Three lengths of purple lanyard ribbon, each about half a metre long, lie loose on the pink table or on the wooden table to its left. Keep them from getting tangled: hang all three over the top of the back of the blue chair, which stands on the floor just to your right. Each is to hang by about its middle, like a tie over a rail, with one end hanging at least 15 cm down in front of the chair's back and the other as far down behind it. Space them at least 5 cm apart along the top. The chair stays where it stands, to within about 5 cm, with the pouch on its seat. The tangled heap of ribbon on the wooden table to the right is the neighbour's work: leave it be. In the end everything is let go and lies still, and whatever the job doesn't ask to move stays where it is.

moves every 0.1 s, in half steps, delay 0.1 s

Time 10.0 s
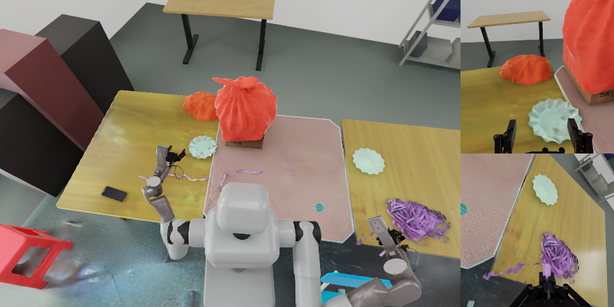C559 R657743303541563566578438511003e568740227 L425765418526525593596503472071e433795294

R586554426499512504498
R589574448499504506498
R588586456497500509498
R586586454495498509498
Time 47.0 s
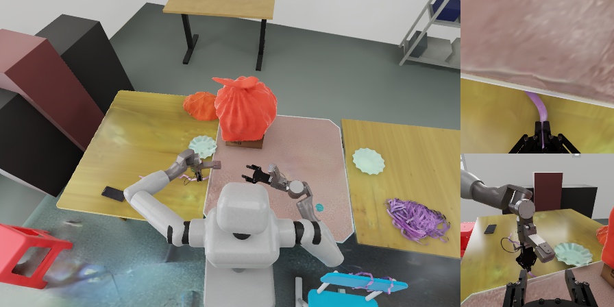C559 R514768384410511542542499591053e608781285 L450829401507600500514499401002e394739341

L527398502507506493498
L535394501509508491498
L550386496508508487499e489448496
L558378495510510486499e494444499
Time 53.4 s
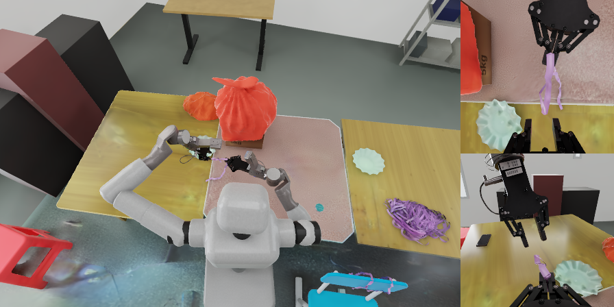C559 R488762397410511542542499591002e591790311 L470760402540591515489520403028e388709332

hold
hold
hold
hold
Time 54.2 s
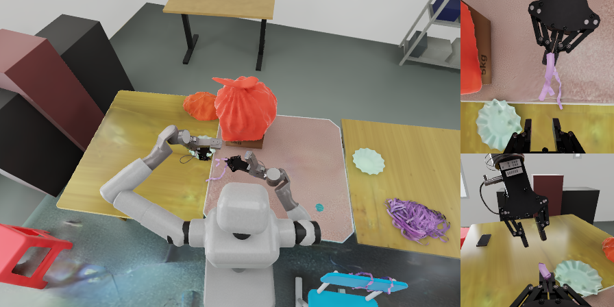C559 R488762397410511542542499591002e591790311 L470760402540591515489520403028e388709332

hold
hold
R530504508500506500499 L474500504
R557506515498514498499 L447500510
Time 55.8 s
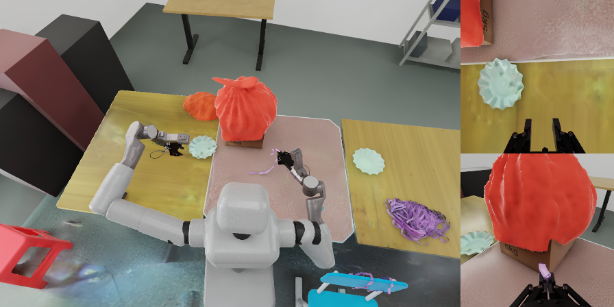C559 R563768415458523588590499543002e600786284 L433760409539591515490520403028e384707320

R632484516500548498499 Le504480497
R632482514500550498499
R625472511504550497499
R627468509504554497499
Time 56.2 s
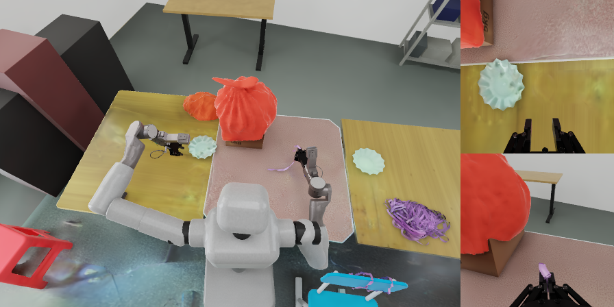C559 R592766418493525597600496508002e594789284 L433760409539591515489520403028e384705320

R624462503506556497499
R623458499506558497499
R617456482508560501499
R609452469510562500499
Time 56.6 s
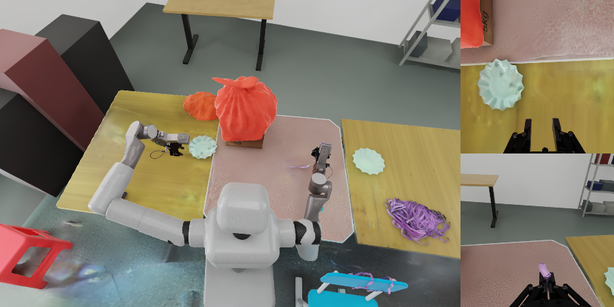C559 R620759416536522591593493464002e586793294 L433760409539591514490520403028e384704320

R599452448510562502499
R590450438513560504499
R579450421513560504499
R569452412513558506499
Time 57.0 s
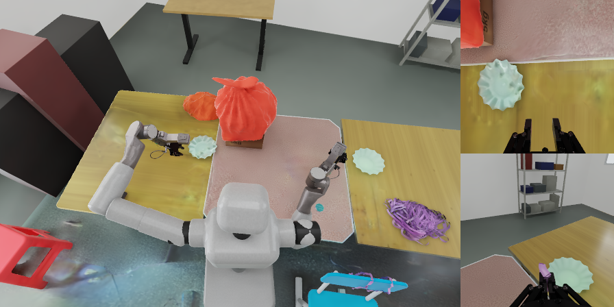C559 R642750403574517565566497425002e574795307 L433760409539591514490520403028e384704320

R560452404515556506499
R555452398517554503499e482486555
R548454393517552503499e495484549
R543452388515550504499
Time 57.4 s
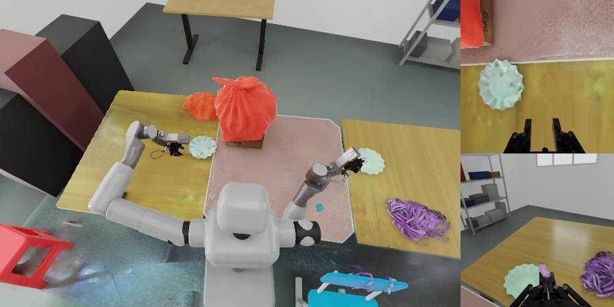C559 R655741381594515530529506405002e567792320 L433760409539591514490520403028e384704320

R537454385515548504499
R533456384517548505499
R530460380517548505499
R528464378517548505499
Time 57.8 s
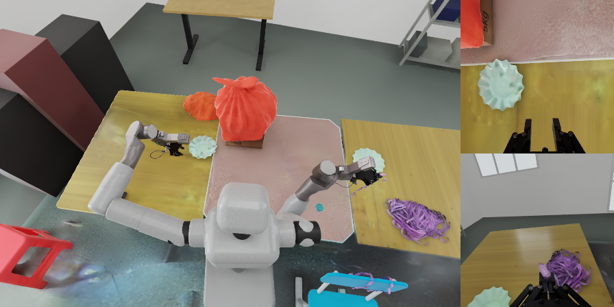C559 R663732356599516495492516402002e566787331 L433760409539591514490520403028e384704320

R525474375517550505499
R523482373517550507499
R515496372518552511499e507444570
R508506369518552513499e505436572
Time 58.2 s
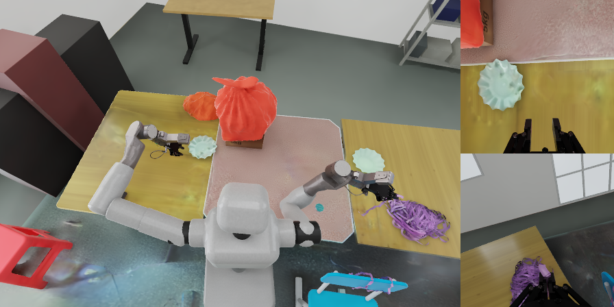C559 R667727329589523461456525414002e570780342 L433760409539591514490520403028e384704320

R498536383521548517499
R488554384519548519499
R475576401518540524499
R465592416516534524499e473458535
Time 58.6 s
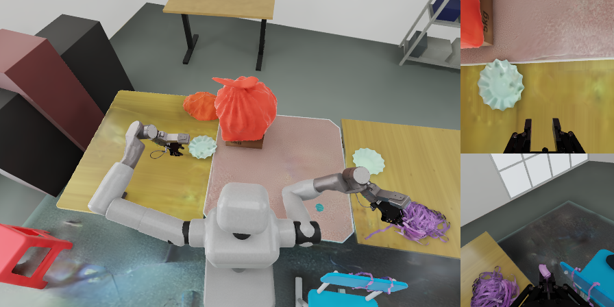C559 R666735304567539437426526438002e571770352 L433760409539591514490520403028e384704320

R457606432516528524499e457460533
R453616447518522526499
R450608439516524524499
R449604431516526522499e495466523
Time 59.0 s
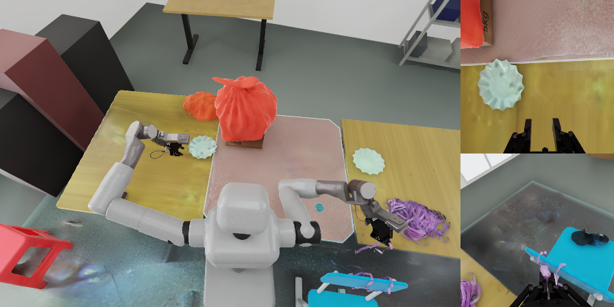C559 R657756289545556430411517457002e567764357 L433760409539591514490520403028e384704320

R454586428515526520499e516456528
R459572431517524518499
R467546418516526512499
R472528409515526508499
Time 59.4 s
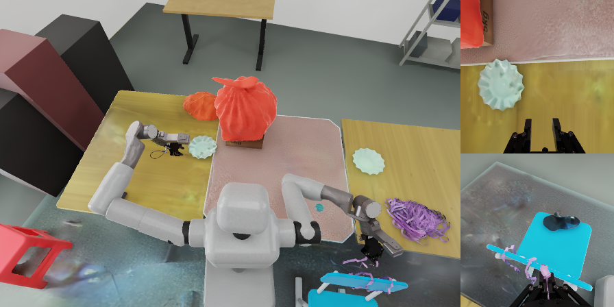C559 R648772274524568431404508475002e572758360 L433760409539591514490520403028e384704320

R475514405515528506499e609456497
R477510402515528504499e620448488
R481532418521526503499
R480548426519526503499
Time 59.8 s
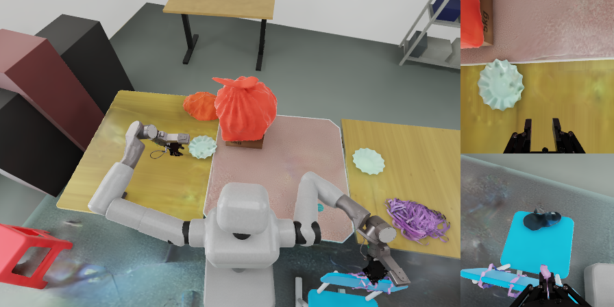C559 R643776255508576435400505494002e592752359 L433760409539591514490520403028e384704320

R489570465516516502499
R497588505514506500499
R502594524514502498499
R503596530512500498499e488486514
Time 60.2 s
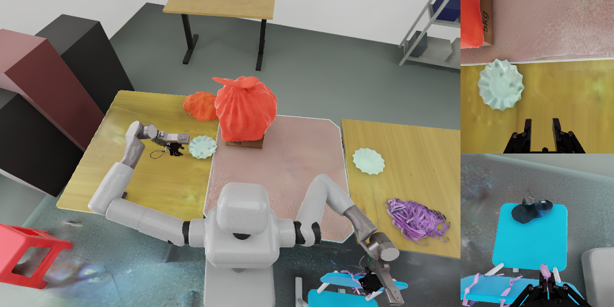C559 R641791249502582443400505504002e602749355 L433760409539591514490520403028e384704320

R500592524512500498499e493490509
R497592523514500500499
R497584509510502498499
R498578498510502498499
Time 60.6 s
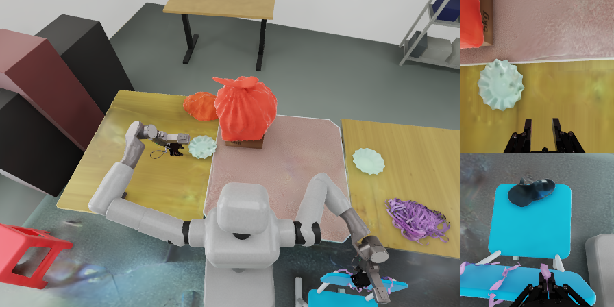C559 R642809254503587450400507505002e601749356 L433760409539591514490520403028e384704320

R496576488510502498499
R497574482508502499499
R497560482506502499499
R498546484506500499499
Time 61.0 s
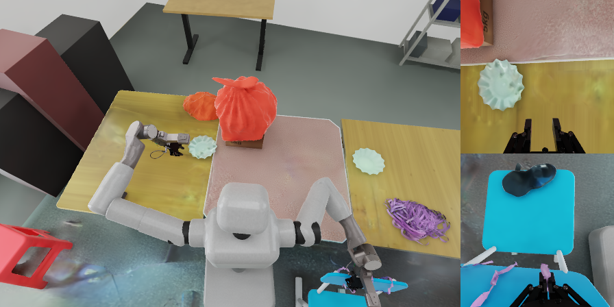C559 R641824252504590456400507506002e604752352 L433760409539591514490520403028e384704320

R500524490
R501508496
hold
hold
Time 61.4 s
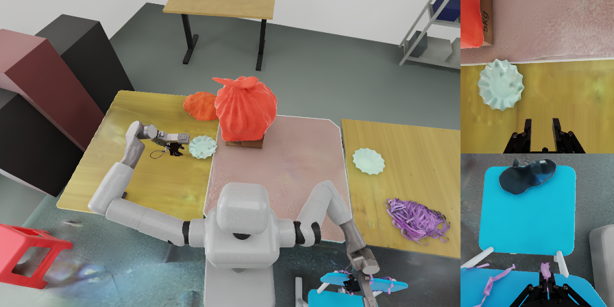C559 R641829250504591458400507506002e606755349 L433760409539591514490520403028e384704320

hold
hold
hold
hold
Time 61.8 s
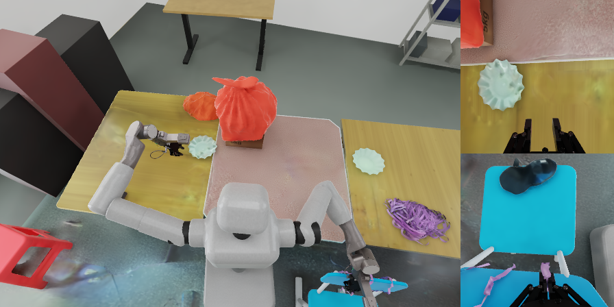C559 R641829250504591458400507506002e606755349 L433760409539591514490520403028e384704320

hold
hold
hold
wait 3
R500500500500500500528
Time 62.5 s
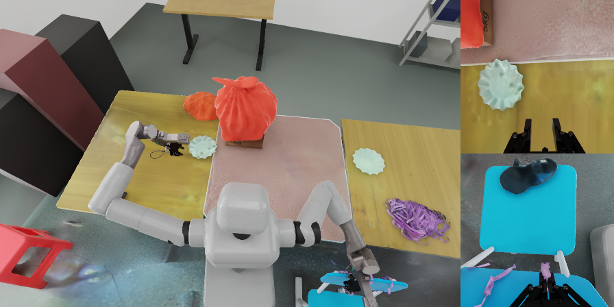C559 R641829250504591458400507506002e606755349 L433760409539591514490520403028e384704320

R500500500500500500528
R500500500500500500520
hold
hold
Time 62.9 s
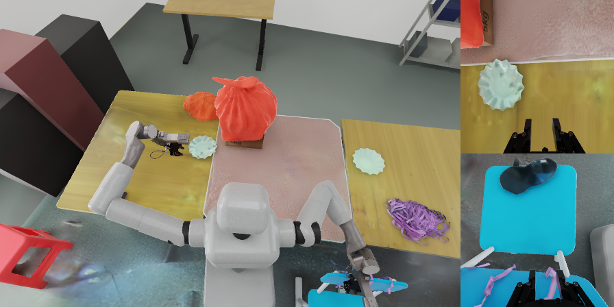C559 R641829250504591458400507506028e606755349 L433760409539591514490520403028e384704320

hold
hold
hold
hold
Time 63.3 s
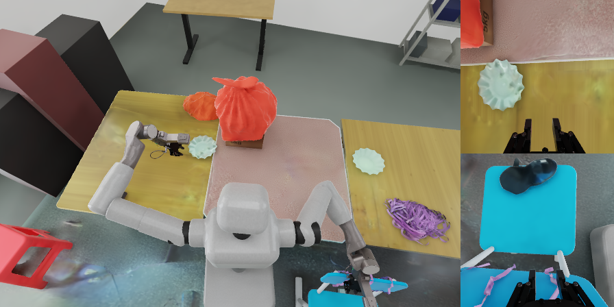C559 R641829250504591458400507506028e606755349 L433760409539591514490520403028e384704320

hold
hold
hold
hold
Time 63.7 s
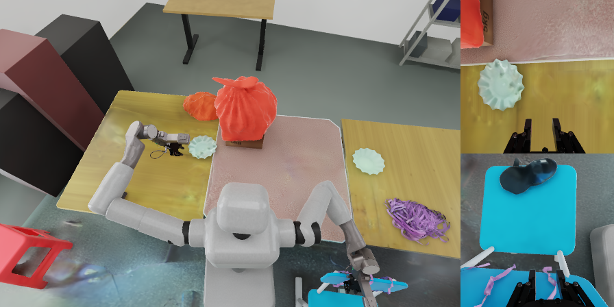C559 R641829250504591458400507506028e606755349 L433760409539591514490520403028e384704320

hold
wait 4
R499470504
R499438506
R502398514
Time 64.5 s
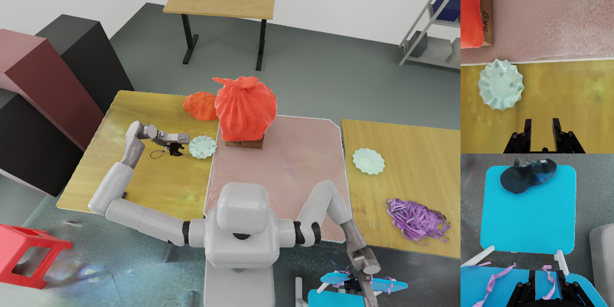C559 R641825251504591458400507506028e606753350 L433760409539591514490520403028e384704320

R503376522498500498500
R515388558490496500500
R525410595486494500500
R536446628484488502500
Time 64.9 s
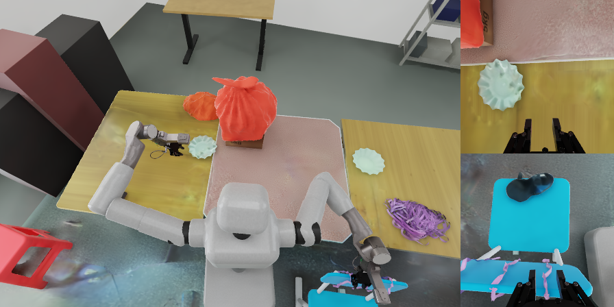C559 R642803258503588453400506506028e600745357 L433760409539591514490520403028e384704320

R537470634480486503500
R538490644479484505500
R536496642479484505500
R534498630481484505500e446474514
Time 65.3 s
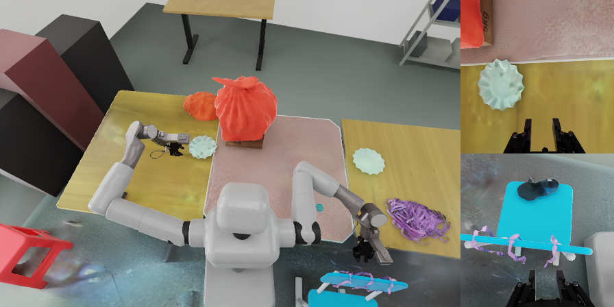C559 R648797284504580440400504498028e580740366 L433760409539591514490520403028e384704320

R532498616483488505500e469468511
R520502592490492504500
R516502564494492503500
R506500527e501480504
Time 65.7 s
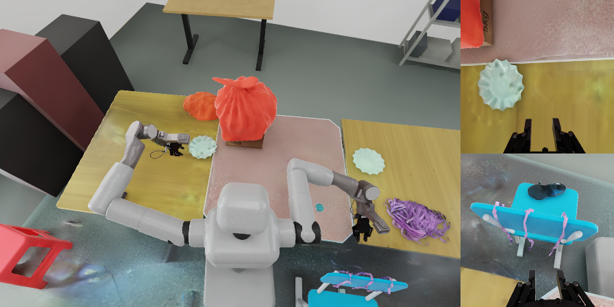C559 R654797305507573432400500491028e574737368 L433760409539591514490520403028e384704320

R504498510e501480504
R497500505
hold
hold
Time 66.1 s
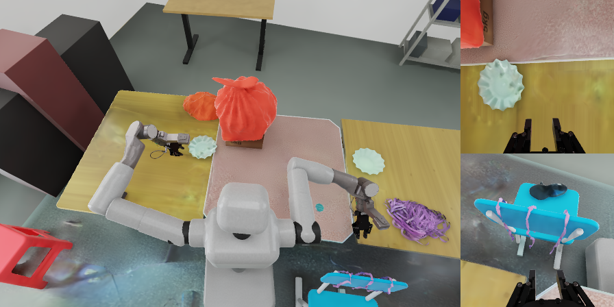C559 R655797307507572431401500489028e574735369 L433760409539591514490520403028e384704320

hold
hold
hold
hold
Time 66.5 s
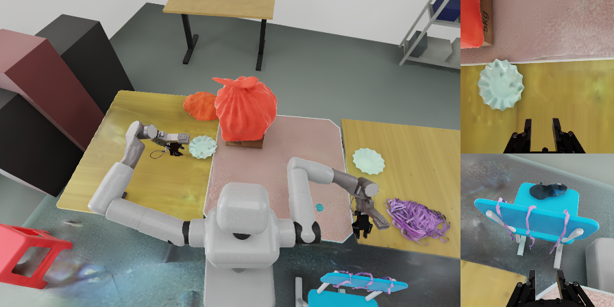C559 R655797307507572431401500490028e574735369 L433760409539591514490520403028e384704320

hold
hold
hold
hold
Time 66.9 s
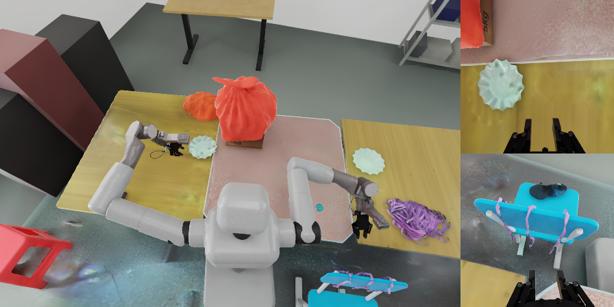C559 R655797307507572431401500490028e573734369 L433760409539591514490520403028e384704320

hold
hold
hold
hold
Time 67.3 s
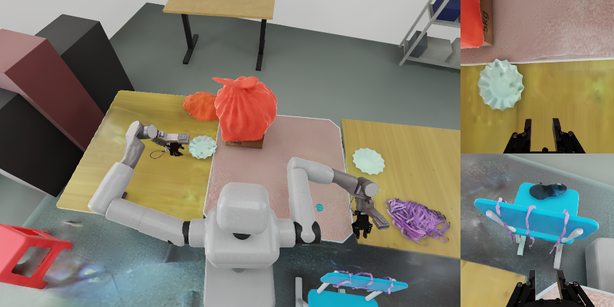C559 R655797307507572431401500490028e573734369 L433760409539591514490520403028e384704320

done
